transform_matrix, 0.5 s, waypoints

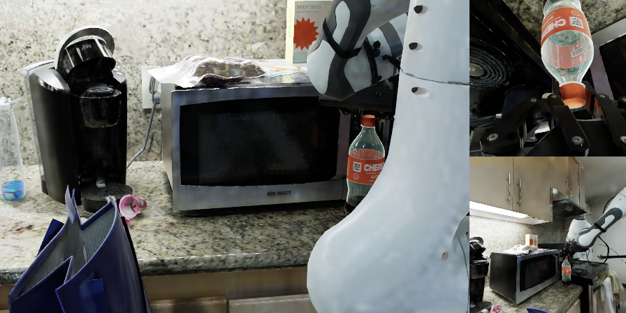R 595 -269 230, 42 -39 -82, 67 74 0, 30. Camera -431 351 536, 90 -30 -31, -31 -95 1
matrix: -0.608 0.674 0.421 0.595 0.551 0.739 -0.388 -0.269 -0.572 -0.004 -0.820 0.230; gripper: 0.030

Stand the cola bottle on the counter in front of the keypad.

matrix: -0.520 0.774 0.361 0.580 0.634 0.633 -0.444 -0.297 -0.573 -0.002 -0.820 0.220; gripper: 0.000
